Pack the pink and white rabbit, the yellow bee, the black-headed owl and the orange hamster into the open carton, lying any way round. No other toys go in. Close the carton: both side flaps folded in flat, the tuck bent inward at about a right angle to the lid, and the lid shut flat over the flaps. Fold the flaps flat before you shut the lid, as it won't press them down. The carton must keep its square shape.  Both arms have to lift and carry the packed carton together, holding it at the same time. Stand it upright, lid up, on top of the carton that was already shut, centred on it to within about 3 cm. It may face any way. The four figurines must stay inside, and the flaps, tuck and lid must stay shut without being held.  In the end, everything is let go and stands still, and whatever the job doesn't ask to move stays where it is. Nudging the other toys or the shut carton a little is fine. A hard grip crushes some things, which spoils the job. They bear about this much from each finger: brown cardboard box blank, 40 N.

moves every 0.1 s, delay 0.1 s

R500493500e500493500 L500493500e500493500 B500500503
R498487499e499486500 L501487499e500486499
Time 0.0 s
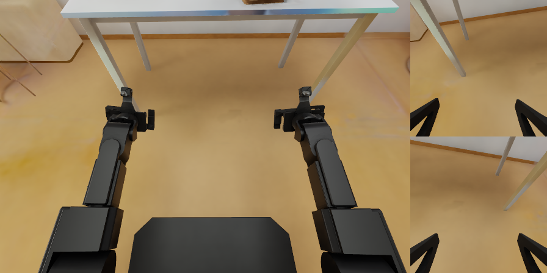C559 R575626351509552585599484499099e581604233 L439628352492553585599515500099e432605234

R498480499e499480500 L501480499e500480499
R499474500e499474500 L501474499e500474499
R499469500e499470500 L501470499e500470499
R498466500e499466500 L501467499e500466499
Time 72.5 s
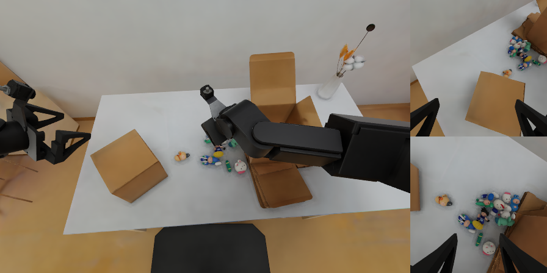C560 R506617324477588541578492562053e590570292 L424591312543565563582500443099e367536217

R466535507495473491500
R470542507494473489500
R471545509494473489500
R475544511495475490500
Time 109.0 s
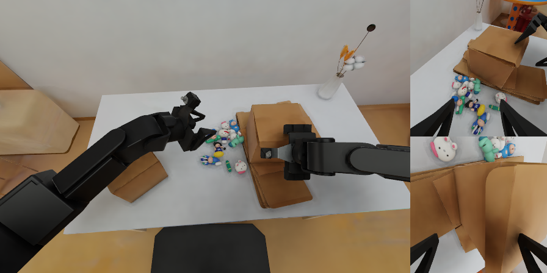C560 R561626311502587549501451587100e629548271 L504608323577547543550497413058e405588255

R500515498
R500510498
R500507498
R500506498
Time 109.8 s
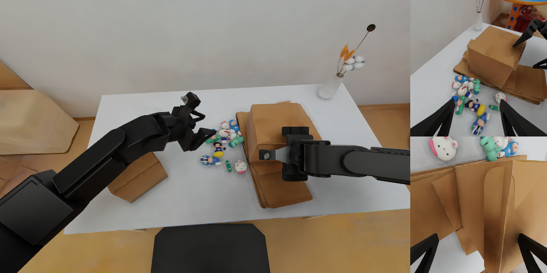C560 R561629311502587549501451587100e628550271 L504608323577547543550497413058e405588255

R501504498
R501503498
R501503498
R501503497
R501503497
R501503497
R501503497
R506486497500498502500 L505505502504502502500
R512469496501497504500 L510511504508504504500
R522459502503496505500 L516516502509506505500
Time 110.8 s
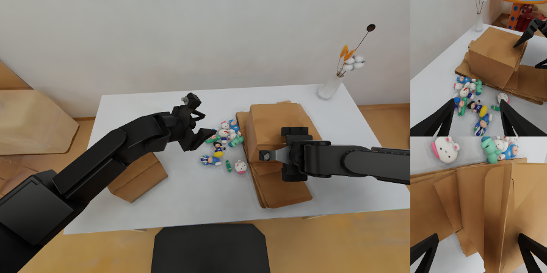C560 R562629310500588548499452588100e629548270 L504609323577546544548503412058e405588255

R523455514506496507500 L519517505510506505500
R531464528508495509495 L523516506512508505500
R538472535508494510495 L523519506513509507500
R555479543509497507490 L523520506514509508500
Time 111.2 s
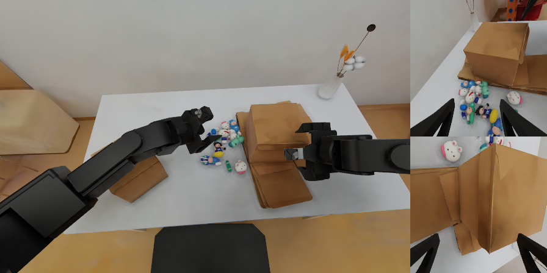C560 R570620309482586547496451587096e637536261 L510615325577545545538523411058e409589259

R561481548510498507490 L524520506515509508500
R553485543509498507490 L524520505514509507500
R546488539508498507490 L523519505512508507500
R528497532509495509490 L523519506510507506500
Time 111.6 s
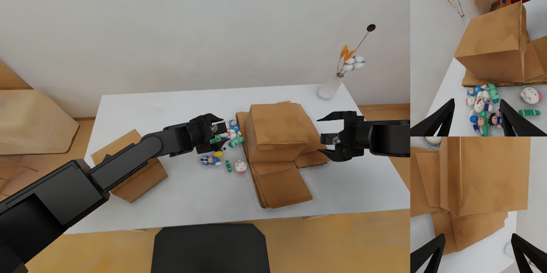C560 R586619321465579550496445583081e641529255 L517622327578543545523548415058e414589265

R518505528510495509490 L526519507510507505500
R504522518508493512490 L529523508511506506500
R490537509506489515490 L532527508510506506500
R492538506505491512494 L530525506508506505500
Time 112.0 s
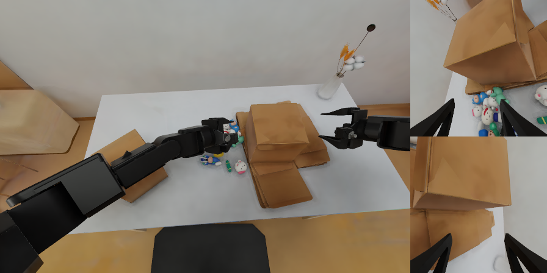C560 R589622330445563555498433574064e639533257 L525629330579542546511564424058e422589271

R499531507504494509500 L525521506507505505500
R504514507503498504500 L514512505504502503500
R508504507 L507506502
R502494505 L505501501
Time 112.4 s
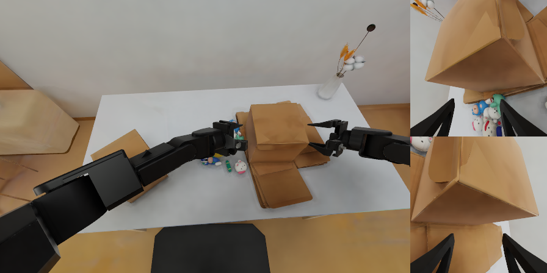C560 R587634330433554551500431572060e634545263 L532636332579542545503570429058e430590275

R501493505 L505500500
R501493504 L505500500
R502493504 L505500500
R500493504 L505499500
R501494504 L504498500
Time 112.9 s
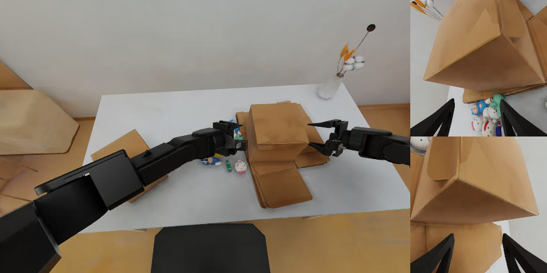C560 R587634330434554552500431572060e634545263 L532636332579542545503570429058e430590275

R500494503 L502499501
R499496502
R498497501
R498498501
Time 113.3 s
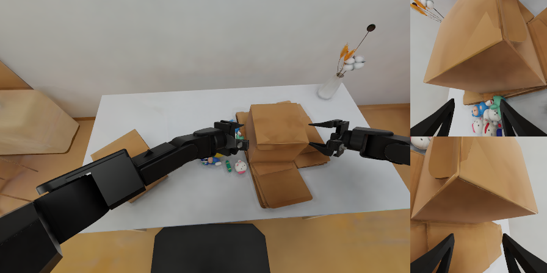C560 R588634330434554552500431572060e634544263 L533636332579542545503570429058e431590275

R499498501
R499498501
R500498502
hold
R500499502
R500499502
hold
R503497482504503498500 L486488496493497497500
R505495462507507495500 L471476491486494493500
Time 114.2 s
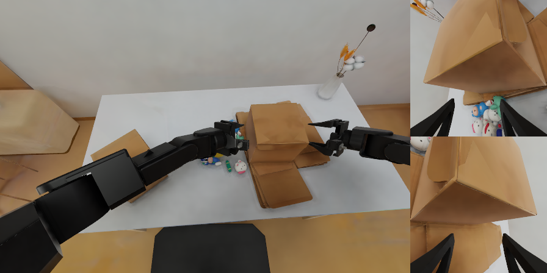C560 R588632331435553554500428570060e635544262 L533636331579543544504568427058e429590275

R499498439506510494500 L457462492484490490500
R489504432506512494500 L449465490480488490500
R470500444509513495495 L458467486479489488500
R460497458511514494495 L462467489480489488500
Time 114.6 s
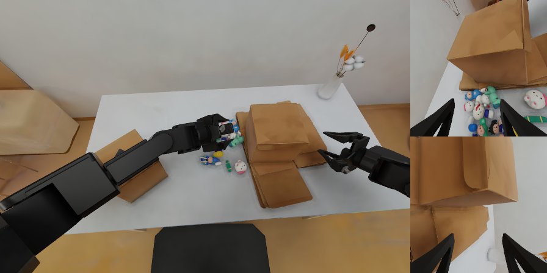C560 R591627317456548576501416554059e640541252 L519624329579545543524542412058e417589268

R454495465512515494494 L463469490481489488500
R452496468512516494500 L462472490481489489500
R453501475509514496500 L467477491483491492500
R457503483508512497500 L472480493487493494500
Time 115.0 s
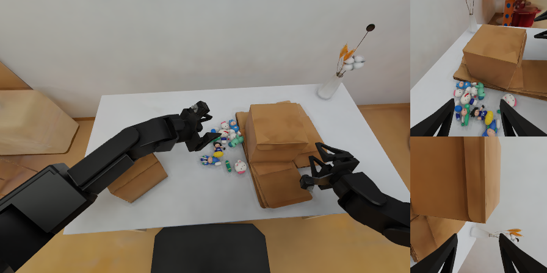C560 R579623308484533593498406533052e636552251 L507613325580544541542507410058e407588259

R462505498507509497500 L483488495494496496500
R464507507504507498500 L489496496
R471506511504506498500 L493501497
R477507513504505498500 L494500498
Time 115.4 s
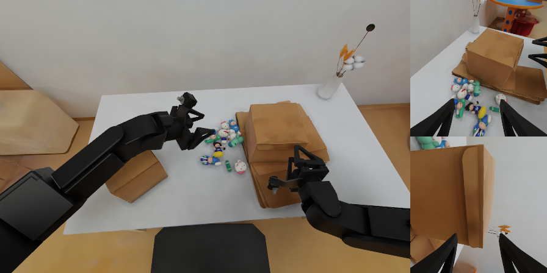C560 R564623309498524597496403524052e628566255 L503609324581543540546497411058e404587256

R489507508502503498500 L494501498
R497506503 L494501498
R502503500 L494501498
R503503500 L496500499
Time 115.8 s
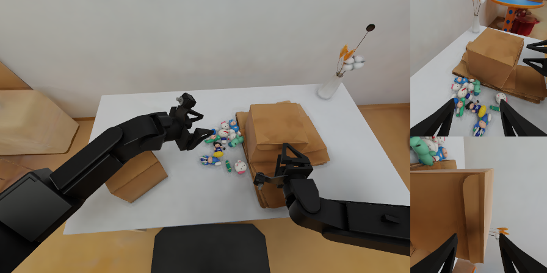C560 R559624311500522598497403522052e623571257 L502609324580544541546497411058e404587255

R503503500
R503503500
R502503500
R501503499
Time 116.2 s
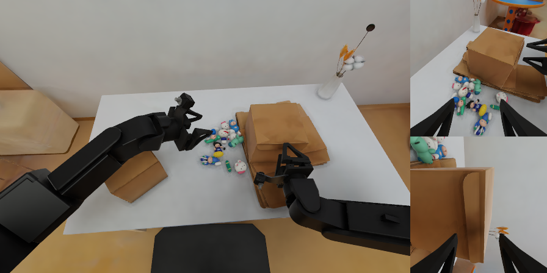C560 R559624311501522598496402522052e623571257 L502609323580544541547497412058e403587255

R500502499
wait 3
R500501503
R500501507
R500501509
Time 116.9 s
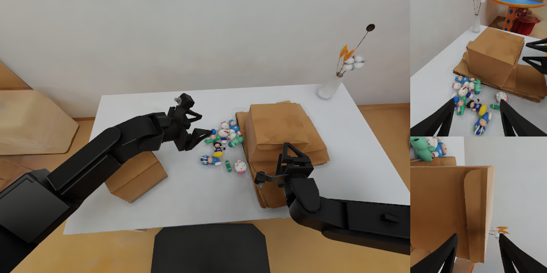C560 R560625312502521598495402522052e623571257 L501609323580544541547497412058e403587255

R498499510
R497493510
R497487508
R497483505
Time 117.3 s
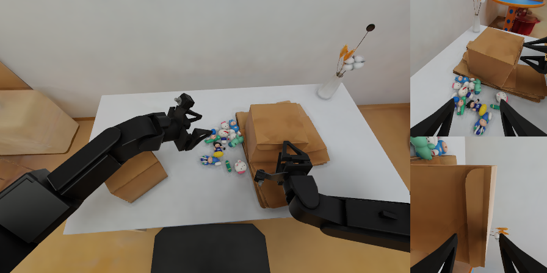C560 R560625314502522598493403522052e623571258 L501609323580544541547497412058e403587255

R495481503
R498481503
R499481503
R498481503
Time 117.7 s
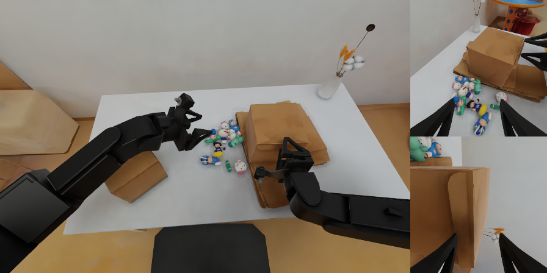C560 R559621314501522598494403522052e624569259 L501609323580544541547497412058e403587255

R497479504
R497477506
R497476507
R498475509499500502495
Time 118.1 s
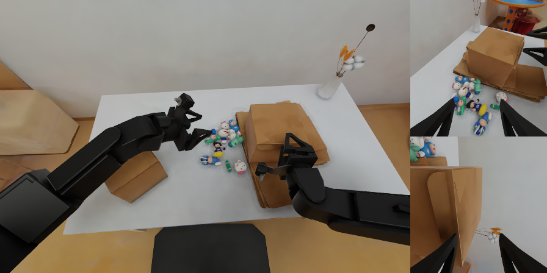C560 R559615315502522598494403522052e625566260 L501609323580544541547497412058e403587255

R497474510499500502495
R496469513500499502494
R496470514499499502500
R496467516499499502500e507484505
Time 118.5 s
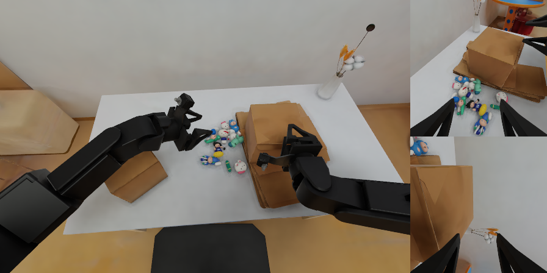C560 R559608319502525597494403525045e627561262 L501609323580544541547497412058e403587255

R496467517499499502500
R495466519499500503500
R496467522498500502500
R495468524498499502495
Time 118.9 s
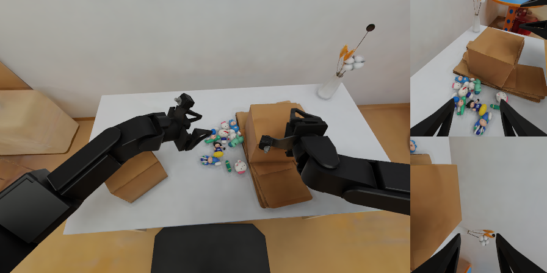C560 R559599326503530595494405530044e629556264 L501609323580544541547497412058e403587255

R495469524498499502495
R496471524496499501500
R495473525495499501500
R495473527495499502500
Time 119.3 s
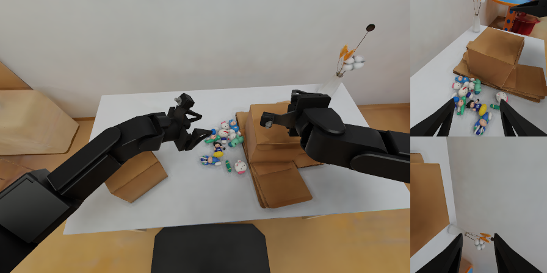C560 R559592335504538592494408538039e629549269 L501609323580544541547497412058e403587255

R495476528494500502500
R496481529493501501500
R496485529493500501500
R498488527493500500500
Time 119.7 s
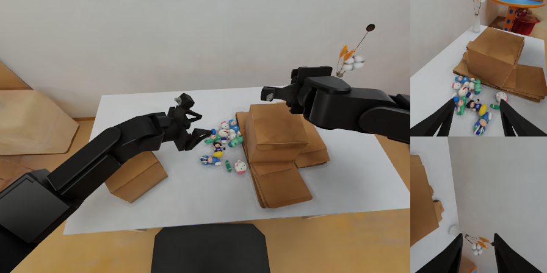C560 R558586344503549587495413549039e628543275 L501609323580544541547497412058e403587255

R500490526493501500500
R499491524494501501500
R499493521495501501500
R499495519495501500495
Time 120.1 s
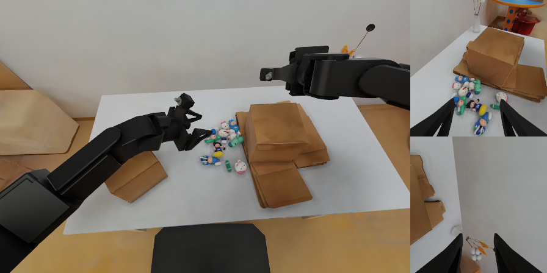C560 R558584352504559581495419559039e625538280 L501609323580544541547497412058e403587255

R498495518495501501495
R497493513
R498494506
R498497501
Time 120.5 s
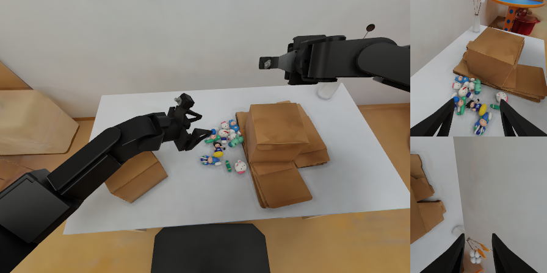C560 R558583358505563578497422563034e623537283 L501609323580544541547497412058e403587255

R497497501
R497497501
R497497501
R497497501
R498498501
hold
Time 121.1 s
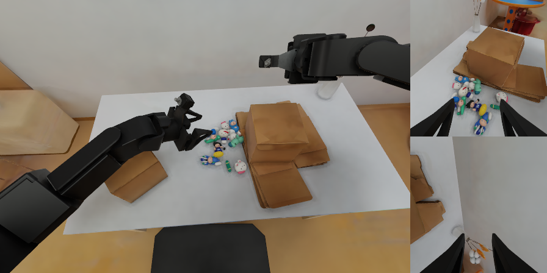C560 R558583358504563578497422563034e623537283 L501609323580544541547497412058e403587255

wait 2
R500509481504499500500
R500517462508499500500
R499534436507497499509
R499546424505496499509
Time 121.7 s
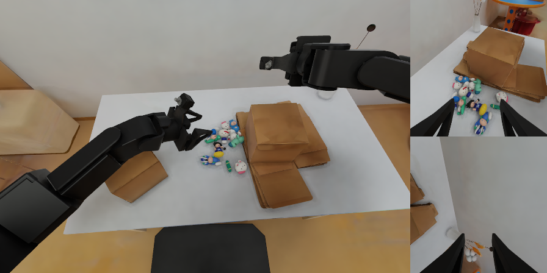C560 R558581353505552585498415552035e625539279 L501609323580544541547497412058e403587255

R497543424505496500511
R497539428506497500506
R498542433506498500505
R499546438505498500500
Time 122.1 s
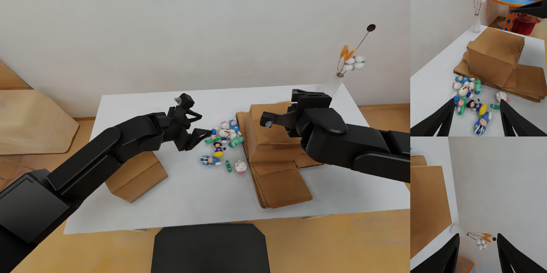C560 R558594330503537593496407537047e629551268 L501609323580544541547497412058e403587255

R502549445504498500500
R506553452505499499500
R508553465504501497500
R505553472502501498500
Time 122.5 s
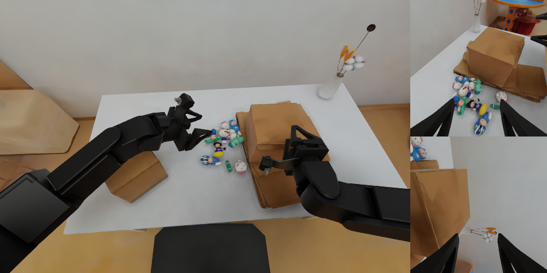C560 R558608313501524597497403524049e628563259 L501609323580544541547497412058e403587255

R503541489503500499500
R505541497500500497500
R505527503
R503517503
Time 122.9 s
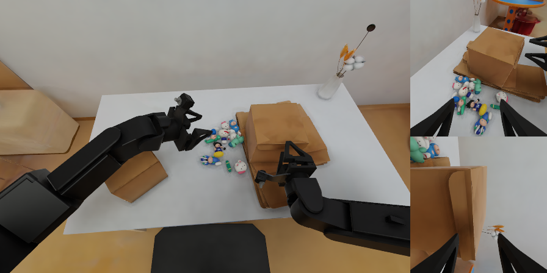C560 R559622312502519598496402519049e624571256 L501609323580544541547497412058e403587255

R502508504
R501505507
R500503507
R500500509
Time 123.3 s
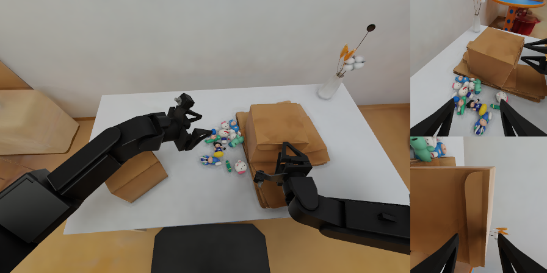C560 R560625313501521598495402521049e622572257 L501609323580544541547497412058e403587255

R501498507
R501499503
R500497501
R500494500
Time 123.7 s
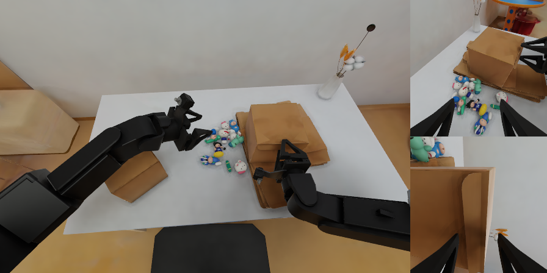C560 R560625315501521598494402521049e622572258 L501609323580544541547497412058e403587255

R500490500
R499486500
R499485500
R501484500
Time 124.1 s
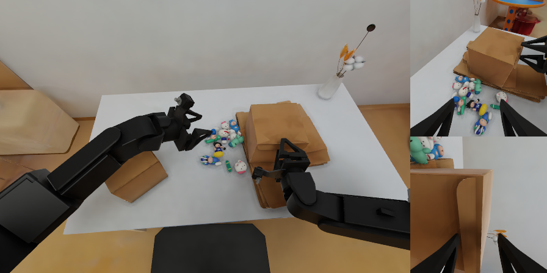C560 R558624315501521598494402521049e622571258 L501609323580544541547497412058e403587255

R501488499
R501492499
R501495499
R502496499
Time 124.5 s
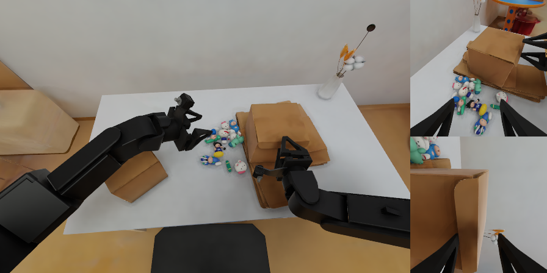C560 R558621315501521598494402521049e623570259 L501609323580544541547497412058e403587255

R502495499
R501496499
R501497499
hold
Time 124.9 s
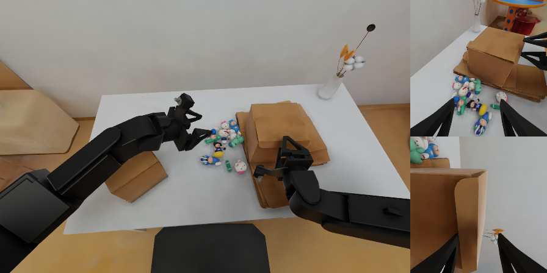C560 R559621315501521598494402521049e623570258 L501609323580544541547497412058e403587255

hold
hold
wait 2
R500495499502500501500
R500490499504500502500
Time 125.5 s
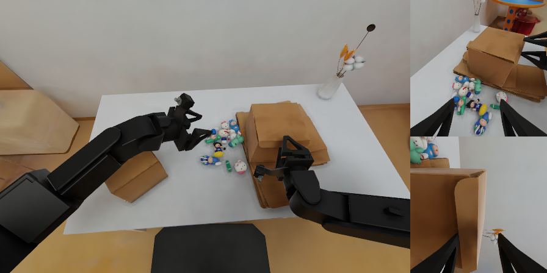C560 R559620315501520598495402520049e624569258 L501609323580544541547497412058e403587255

R499487498505499501500
R499487497506499501500
R499485498507499501500
R499485499507500500500
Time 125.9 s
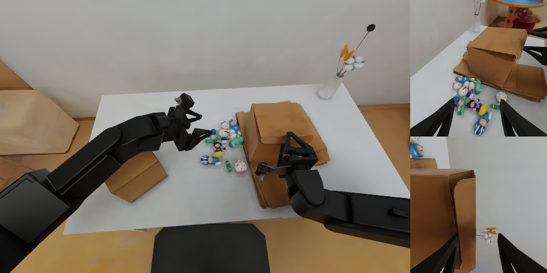C560 R559614316500512599496401512049e624568258 L501609323580544541547497412058e403587255

R499483500507500500495
R498482501506499501495
R498481503505499500493
R499480505505500500500e504497495
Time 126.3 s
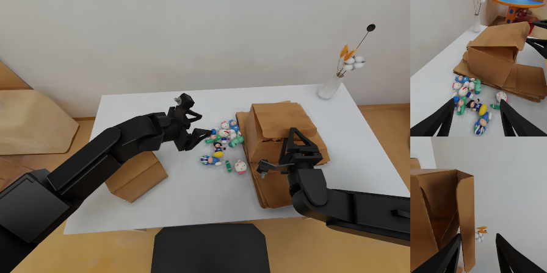C560 R559608316500503600496400503043e625568258 L501609323580544541547497412058e403587255

R498478509505500501500e504497496
R499481508504500501500
R498486505
R498486506502499500500
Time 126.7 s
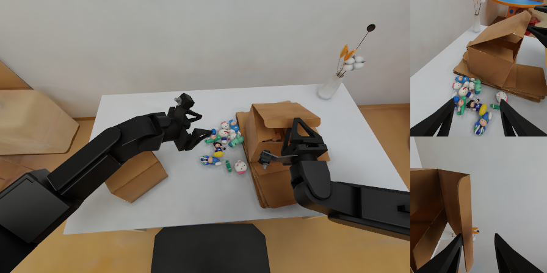C560 R559600319501497600496400497040e626566257 L501609323580544541547497412058e403587255

R498487506503499500500
R499493504
hold
hold
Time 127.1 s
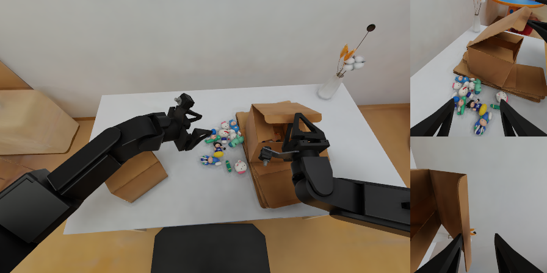C560 R558597320500495600496400495040e627565258 L501609323580544541547497412058e403587255

hold
R502502501501500500495
R504506501500500501495
R505509505500500500490
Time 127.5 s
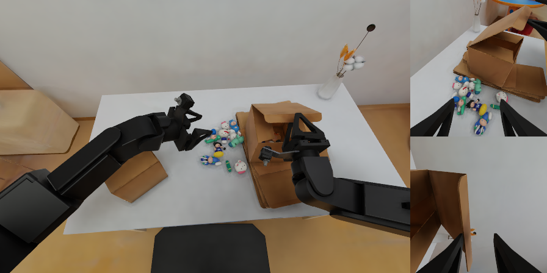C560 R558596320500495600498400495037e627565258 L501609323580544541547497412059e403587255

R505511509500500498493
R504511511499501498490
R503508512499502499491
R501505510500501500490
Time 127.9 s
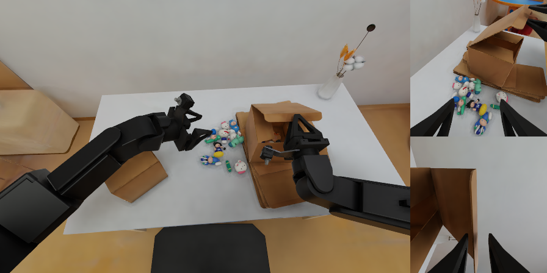C560 R560599322499495600497400495022e627565258 L501609323580544541547497412059e403587255

R499505507500500500491
R500502508496501499492
R501497511493501499500
R497485513493500501500
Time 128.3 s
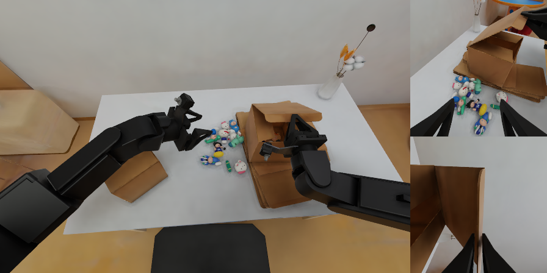C560 R560600325500500600496400500008e627564259 L501609323580544541547497412059e403587255

R497482512492500502500
R497481514490500501500
R498481516487500501500
R497478519487500501500
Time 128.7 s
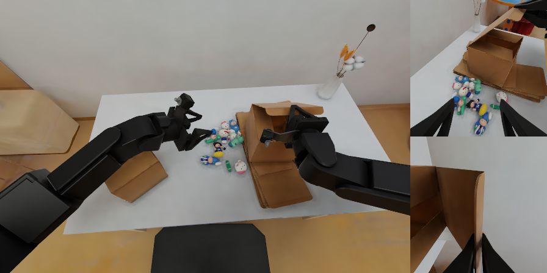C560 R560597331501517599496402517008e628558263 L501609323580544541547497412059e403587255

R497478520486500501500
R497480521486500501500
R498480523487500501500
R498484524487500501500
